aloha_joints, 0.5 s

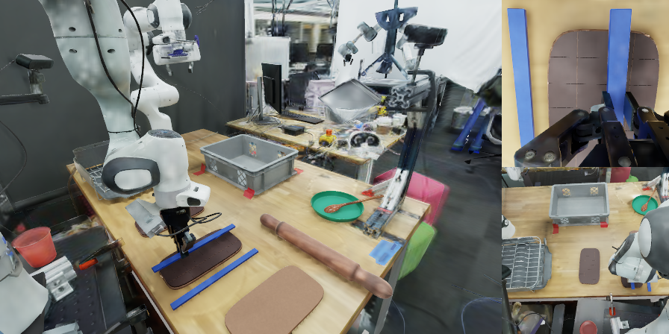R joints 6 23 2 -158 21 179 -21, 346 20 48, -4 1 -100, -12 99 2, 18. Camera 219 -526 546, 51 75 -43, 81 -58 -5
[0.105, 0.398, 0.030, -2.757, 0.370, 3.116, -0.371, 0.20]

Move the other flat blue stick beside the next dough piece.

[0.271, 0.420, 0.048, -2.759, 0.435, 3.182, -0.233, 0.00]
